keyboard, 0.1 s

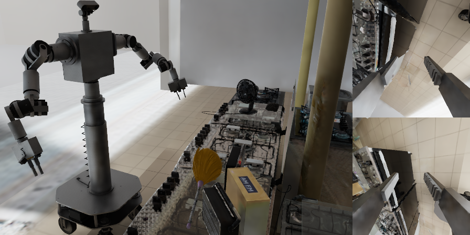R -615 704 1217, 39 89 -23, -77 46 44, 42. L 50 721 2465, 33 94 2, -94 33 -4, 43. Base. Head 0 39. Camera 870, 0 34 94, 100 0 0

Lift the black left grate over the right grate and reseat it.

R> x1 L> x1 B 5 1 -0.3
